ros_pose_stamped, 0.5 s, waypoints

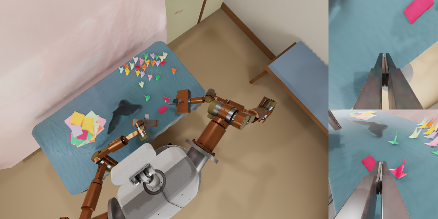R 284 -321 72, 53 64 -56, 77 -64 1, 0. L 268 -119 74, 6 -19 -98, -65 -75 10, 0. Camera 89 -111 1269, 15 -12 -98, -61 -79 0
right_pose: {position: {x: 0.2836, y: -0.3209, z: 0.0724}, orientation: {x: -0.797, y: -0.379, z: -0.428, w: 0.195}}
right_gripper: {position: 0.0000}
left_pose: {position: {x: 0.2678, y: -0.1186, z: 0.0737}, orientation: {x: 0.934, y: -0.343, z: 0.062, w: 0.076}}
left_gripper: {position: 0.0000}

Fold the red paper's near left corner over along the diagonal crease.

right_pose: {position: {x: 0.2728, y: -0.3074, z: 0.0543}, orientation: {x: -0.776, y: -0.432, z: -0.400, w: 0.225}}
left_pose: {position: {x: 0.2495, y: -0.1869, z: 0.0595}, orientation: {x: 0.925, y: -0.366, z: -0.019, w: 0.103}}
